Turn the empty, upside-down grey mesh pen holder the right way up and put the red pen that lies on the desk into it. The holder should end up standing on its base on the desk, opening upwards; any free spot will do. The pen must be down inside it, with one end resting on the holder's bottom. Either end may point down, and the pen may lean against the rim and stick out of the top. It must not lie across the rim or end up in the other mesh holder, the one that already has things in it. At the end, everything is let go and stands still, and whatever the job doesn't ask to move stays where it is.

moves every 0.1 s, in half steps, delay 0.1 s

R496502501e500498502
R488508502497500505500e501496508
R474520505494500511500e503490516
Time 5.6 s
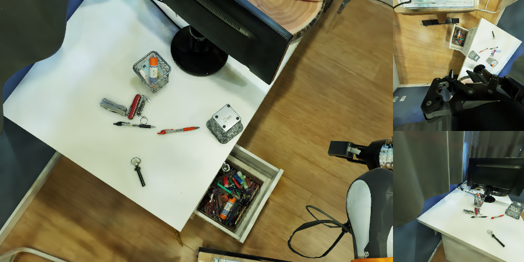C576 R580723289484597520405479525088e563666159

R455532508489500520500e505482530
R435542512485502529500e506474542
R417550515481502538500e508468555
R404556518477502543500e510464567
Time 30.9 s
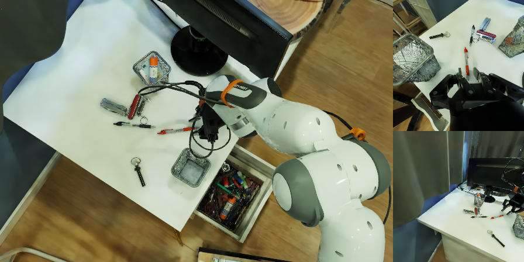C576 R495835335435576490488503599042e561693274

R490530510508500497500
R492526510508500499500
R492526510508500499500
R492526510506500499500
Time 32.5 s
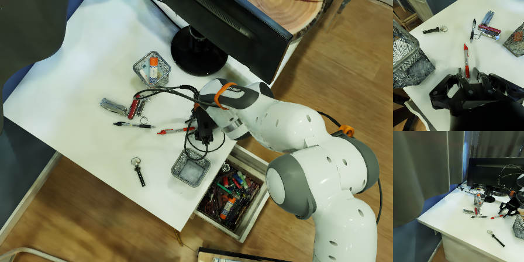C576 R492843336436577491487501599042e559700277

hold
hold
hold
R502498500500500502460
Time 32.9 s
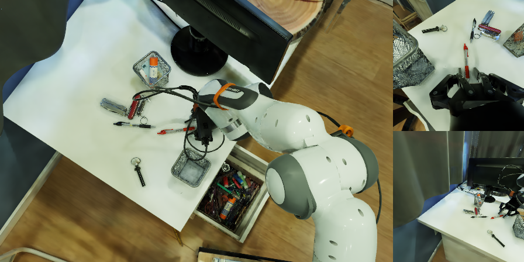C576 R492843337437577492487500599042e559700277

R502498500500500502460
R502498500500500500461
R502498500500500500471
R502500498500500500481
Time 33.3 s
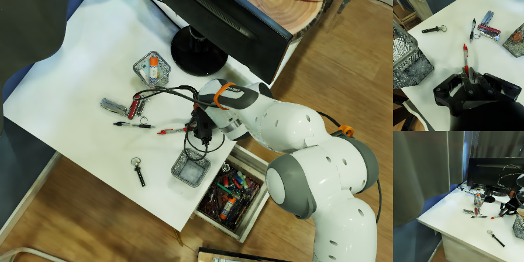C576 R492843337436577492487500599015e559700277

R502500498500500500490
R502500498500500500490
R502500498500500500490
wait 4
R502456498499500496490
R502412498499502494490
R503380495498506478490
R506362489495510464490
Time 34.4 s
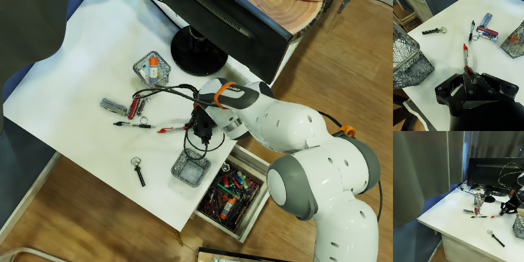C576 R491839338437577493488499599011e558697275

R509360480493512450490
R510364476493514442490
R511370473493518440490
R516374475493520440490
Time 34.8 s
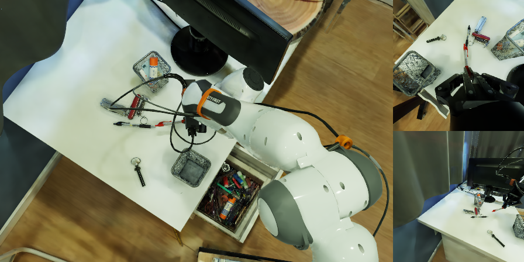C576 R491821338453588494493503600011e551683264

R520376474493520442490
R524378475491520443490
R527386469491520443490
R528392466491522443490
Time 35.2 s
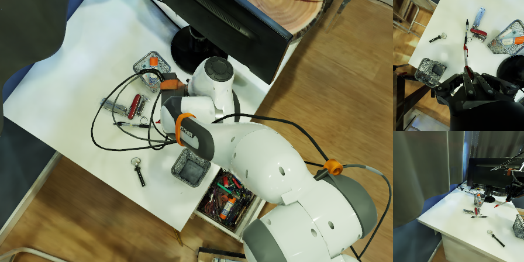C576 R491804336478597495502505600011e543673251

R526406455493522442490
R527418446493522442490
R528436430495522442490
R530448419498520443490
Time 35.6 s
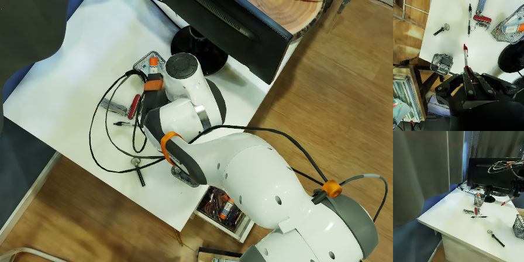C576 R493792328504600492512508599011e541668242

R529460436500516455490
R530468433500516457490
R536474430501516459490
R538476430501514459490
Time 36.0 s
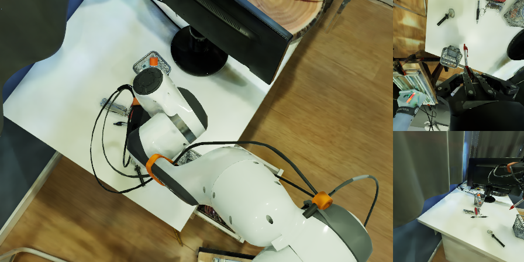C576 R494789317523597488520507598011e538667238

R531476448502510469490
R528476452503510473490
R529476460504510475490e488492470
R532474462504508475490e488492470
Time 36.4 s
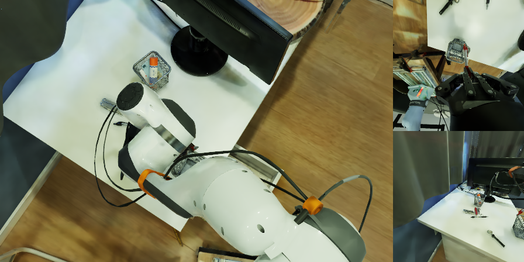C576 R495789308535593486525506597011e536667236

R528474464504506477490
R521476470505506481490
R522476476505506483490
R523476482505506483490
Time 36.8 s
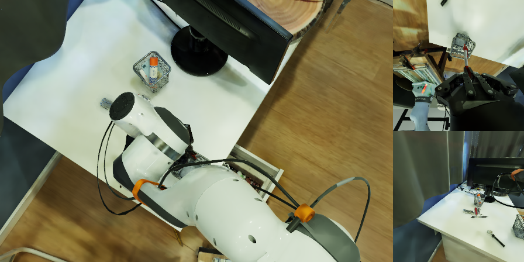C576 R497789302541590484527504596011e534667233

R523476483505506483490
R523476483505506483490
R522476488505504485490
R519476492506504487490
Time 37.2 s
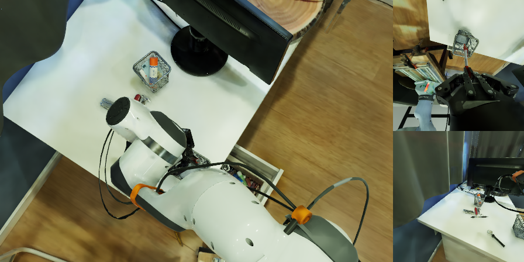C576 R498789299545588483529504596011e533666232

R518476499506502489490e495496483
R516476501504502491490e495496483
R517478503504502491490
R512480500503502493490
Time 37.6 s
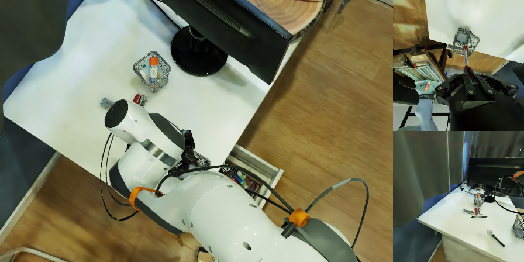C576 R498788299547587484529502596011e533666231

R510484500503502493490
R507486503
R503488504
R501492504
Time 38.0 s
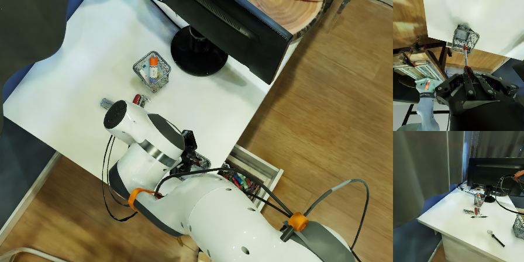C576 R500787298549586484530501595011e532666230

R499494504
hold
hold
hold
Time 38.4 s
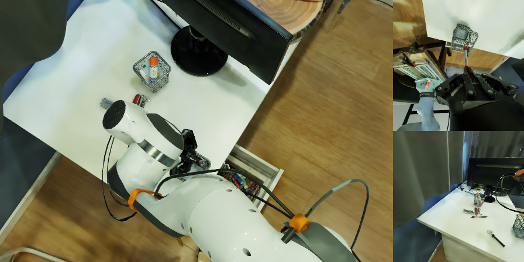C576 R500786299549586485530500595011e532666230

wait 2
R500532500
R500562500
R500570500
R498592500
R494604501
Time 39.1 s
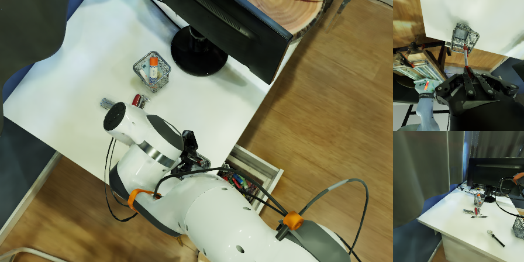C576 R501790299551585485530499595011e530668231

R492592499e455534508
R489590498499502506490e452536507
R489584498499502508490
R490576500499500508490
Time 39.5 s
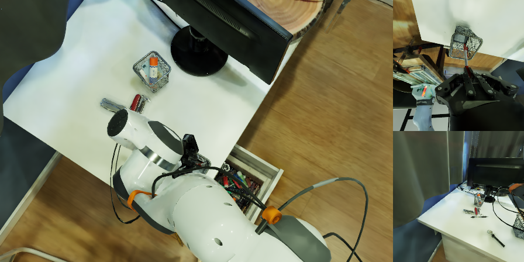C576 R501803299552584485530498595011e524672233

R492570499498500509490
R494554501498500509490
R494546501498500509490e470522493
R492542501498500509490e470522491
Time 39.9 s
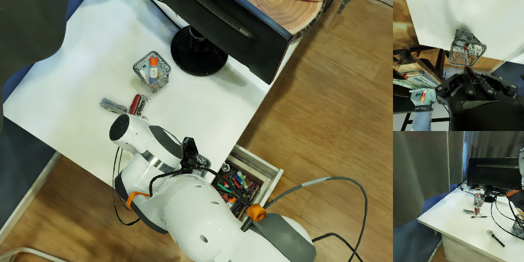C576 R501809299552584485531498595011e521675233

R492540501498498509490
R492540501499498506490
R492538501499498506490
R492536503497498507490
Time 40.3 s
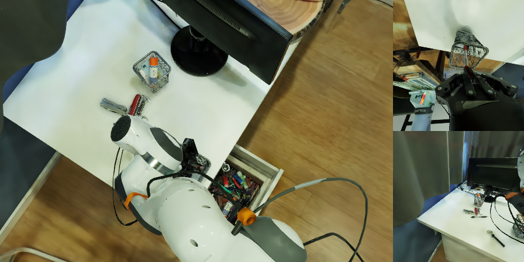C576 R501812298552584485530498595011e518677232

R492536503498500509490e474522493
R492534503498500509490e474520491
R491530506499498508490
R491526506499498506490
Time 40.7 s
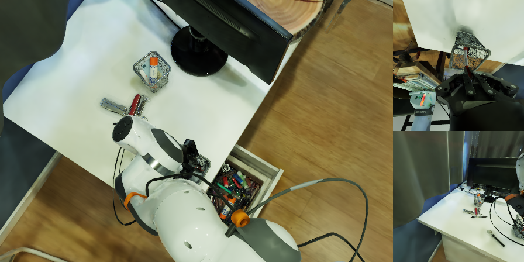C576 R501814298552584484531499595011e516679232

R491522506499498506490
R493518507499498508490
R493518507499500508490
R493518507499500508490
